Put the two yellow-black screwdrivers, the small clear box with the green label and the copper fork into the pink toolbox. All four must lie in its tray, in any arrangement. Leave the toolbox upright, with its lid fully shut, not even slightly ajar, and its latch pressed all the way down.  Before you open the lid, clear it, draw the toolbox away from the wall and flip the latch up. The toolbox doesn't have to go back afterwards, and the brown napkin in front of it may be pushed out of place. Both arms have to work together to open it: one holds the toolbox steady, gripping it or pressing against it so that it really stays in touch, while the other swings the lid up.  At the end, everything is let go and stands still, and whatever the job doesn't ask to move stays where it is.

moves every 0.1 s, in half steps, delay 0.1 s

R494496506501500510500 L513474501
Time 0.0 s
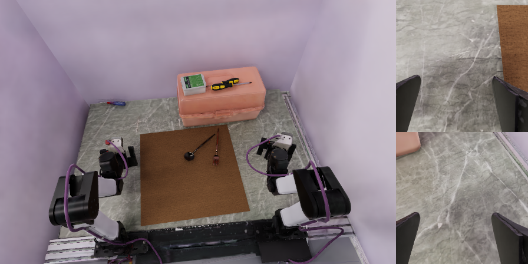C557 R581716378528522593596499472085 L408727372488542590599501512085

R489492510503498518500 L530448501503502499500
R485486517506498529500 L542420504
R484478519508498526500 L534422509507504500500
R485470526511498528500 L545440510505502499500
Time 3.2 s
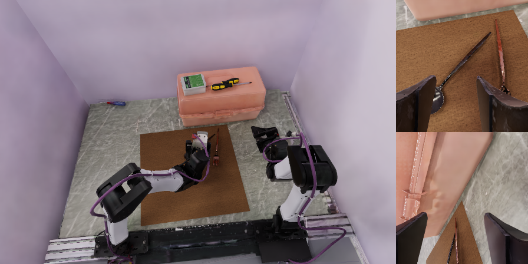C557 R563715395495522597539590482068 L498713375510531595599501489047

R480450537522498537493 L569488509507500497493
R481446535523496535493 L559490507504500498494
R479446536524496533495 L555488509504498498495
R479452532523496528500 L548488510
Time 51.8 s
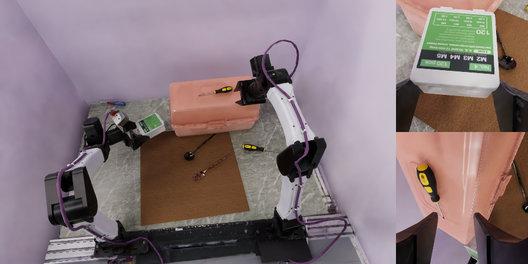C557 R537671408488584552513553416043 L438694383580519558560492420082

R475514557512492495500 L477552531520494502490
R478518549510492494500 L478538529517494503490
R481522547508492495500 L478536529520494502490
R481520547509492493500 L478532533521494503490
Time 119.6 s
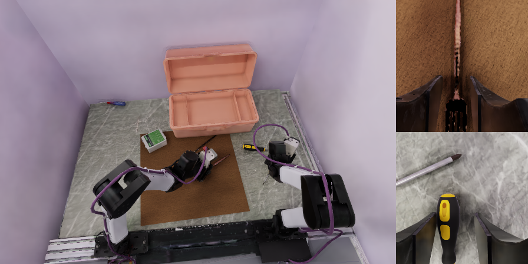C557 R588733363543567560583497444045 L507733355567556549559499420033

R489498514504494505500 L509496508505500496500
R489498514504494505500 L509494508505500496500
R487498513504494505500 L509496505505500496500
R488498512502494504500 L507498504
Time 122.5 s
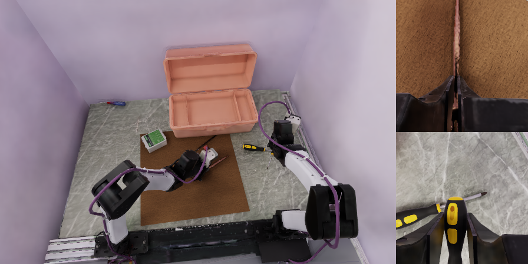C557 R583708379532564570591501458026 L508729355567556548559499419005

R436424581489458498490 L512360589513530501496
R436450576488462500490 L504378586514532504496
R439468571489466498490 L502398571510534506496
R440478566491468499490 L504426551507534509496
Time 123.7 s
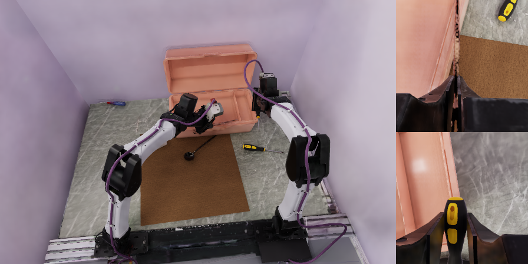C557 R564697420505567574600499494026 L513697392576555534532513406005

R439502575500476500490 L492498556502522501496
R442510575499476502490 L493504554502520501496
R446518575499478502490 L494510553503520499496
R453524563497482501490 L495512544503518499496
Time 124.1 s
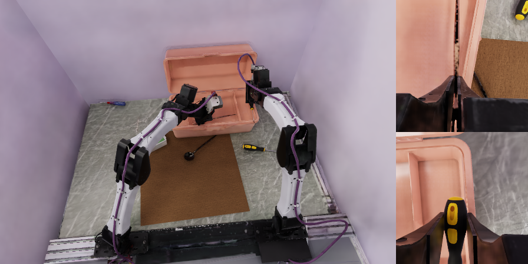C557 R558699433499566575600499503026 L512699403577557529525515404005

R461534546497486501490 L497522528501516498496
R467534532497490501490 L498526515499514497496
R471530522499492502490 L498524508499512497496
R473516521501494503490 L499512509503510495496
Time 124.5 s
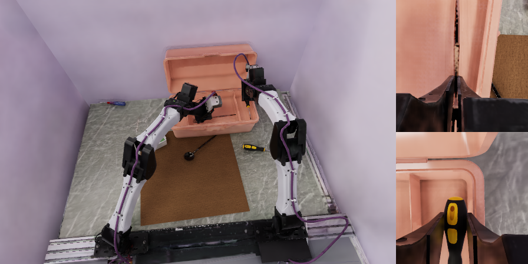C557 R556707441496568573600498507026 L512706408577559525521514403005

R474510517503494502490 L499504509504508493496
R474504512505494503490 L499498509505508491496
R476500509505494503490 L501500510505506491496
R477504507507494504490 L499506509504506493496
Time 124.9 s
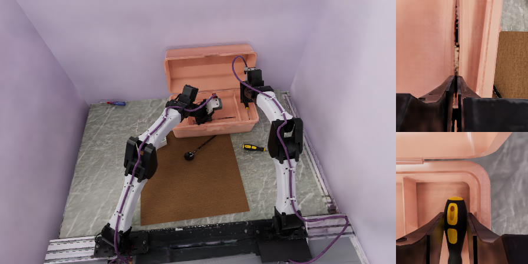C557 R555711443496569572600498507026 L513709408577559524520514403005

R478512506505494503490 L498510508504506493496
R479520504503494502490 L499512509504506493496
R479524499 L498514508504506493496
R479522499 L498508508503506495496
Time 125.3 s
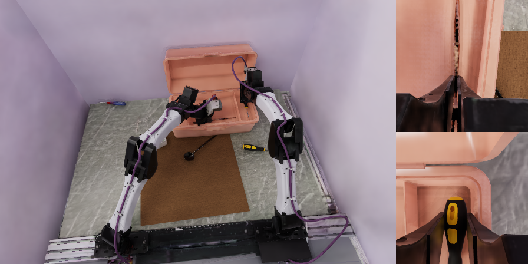C557 R555711444495567574600499508026 L513711408578558524520515403005

R480522498 L497508505501506494496
R481520496 L495506504500504496496
R482518494 L495504504500504496496
R482518494 L493504503500504496496
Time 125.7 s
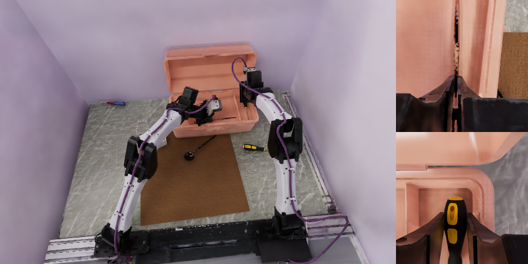C557 R554712444494566575600499509026 L513712409578557525519516403005

R485516494 L493504503
R490508497 L493504503
R494504499 L496502502
R497504498
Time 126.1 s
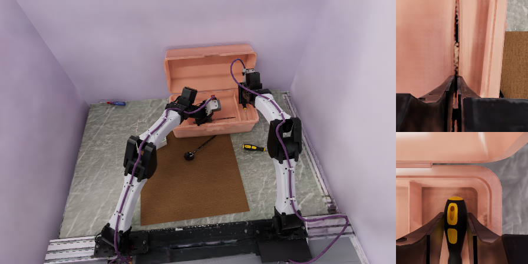C557 R553713444493566574600499510026 L513712409579556524519515403005

R498504496
R498504496
R498504496
R498504496
R498504496
R498504496
R498504496
R499504497
R499504497497500501514 L501500498500500500514
R499504497497500501512 L501500498500500500511
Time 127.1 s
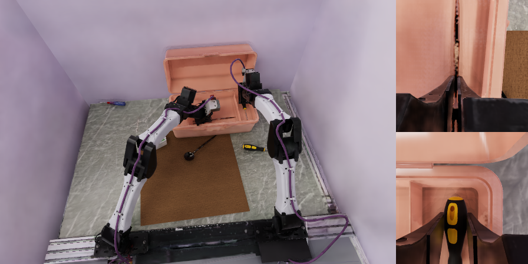C557 R553713444493566575599499510026 L512712409580556524518515403005

R499504497497500501511 L501500498500500500510
R505502499
R505504499
R505504499
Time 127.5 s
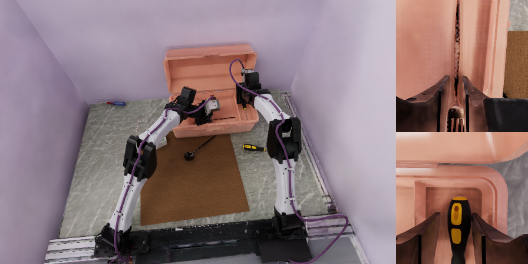C557 R552714444492566574599499511037 L512712410580555524518516403016

R505502499 L489472496
R505502499 L477444496
R505502499 L474432494
R506468485 L455406490
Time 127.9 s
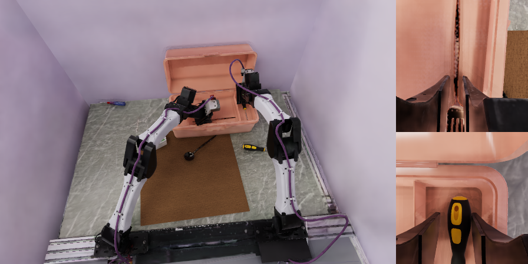C557 R552714444492567574599499511037 L512712409579556523518515403016

R509432473 L438384491503496495500
R508408458498500499500 L424386487506492490510
R508382447499498497500 L417386483511490486510
R508370456505496499500 L431400482514490485508
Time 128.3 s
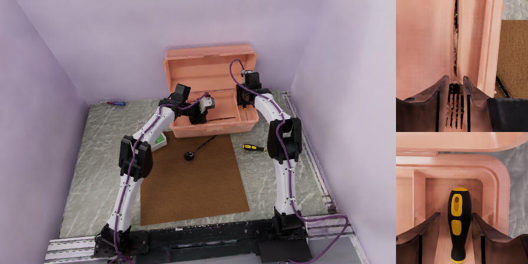C557 R552714440493571570599499511036 L504708407578558521520509402021

R506368450509484496500 L435414487517490480511
R505380440509472493500 L433428488518488478511
R503402444507470492500 L439440489514488480508
R502422438503466490500 L430432493516484477512
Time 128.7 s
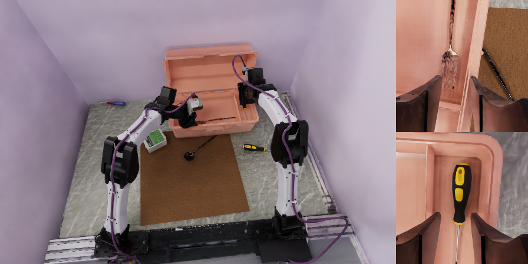C557 R552704432490574567599498517036 L493704401580554525525509403035

R505438440502464489500 L426426495519482476512
R508448440502464489500 L425434486516484477509
R509446438502464489500 L421428488517484475513
R511440439504462489500 L420424490520484475512
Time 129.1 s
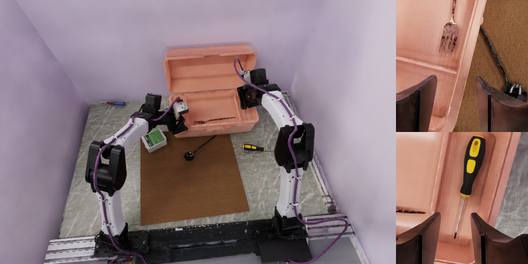C557 R552702423483578560595496532036 L481703397581549532533507406048

R509436442506462490500 L423430485517484475509
R508438440503462490500 L420436482516484477528
R507442437503460490500 L420436482516484477527
R507448437502462489500 L424440483515486479520
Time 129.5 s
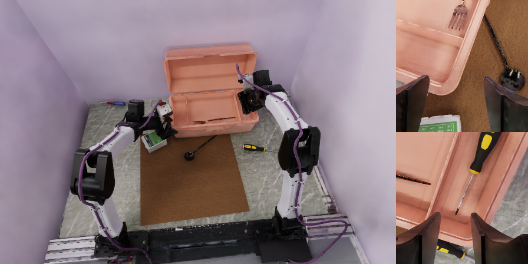C557 R552700414478582553588494547036 L468701393582540541542506409074

R508452432502460489500 L421448481515486479500
R509452431499460490500 L419452480515486479500
R508454435501462491500 L425458481514488480500
R508460435501460491500 L422466482515488483500
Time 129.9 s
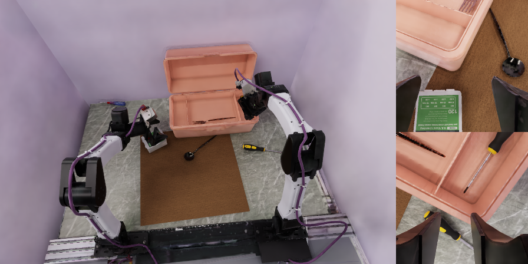C557 R553699405474586544578493562036 L455700389581533548550503413085

R508468432499458490500 L424472483515488483500
R506472439500462493500 L431476482514490485500
R507478441498460492500 L430486484513490487500
R506486443498458492500 L429490486514492488500
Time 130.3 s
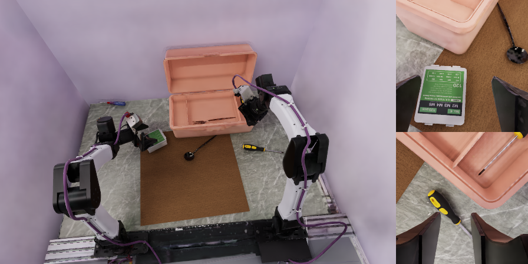C557 R554699397472590534567493574036 L444703385580526554556500417085

R505488449500462493500 L440492488513494489500
R504502451500460493500 L437506488511494490500
R504512454498456492500 L439522489511494490500
R501508463501462494500 L451526492507496492500
